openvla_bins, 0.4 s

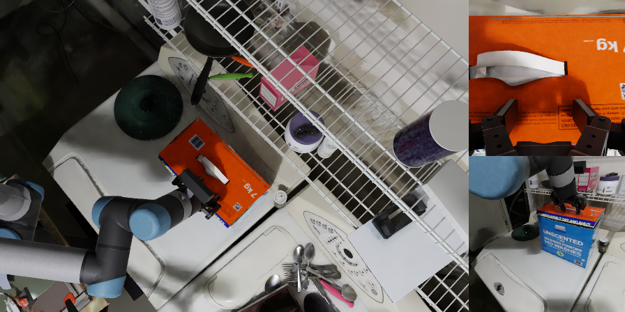R -74 91 1159, 38 -18 91, 71 68 -17, 56. Camera 1448, 0 -23 -97

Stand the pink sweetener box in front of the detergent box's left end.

138 102 78 140 141 130 167
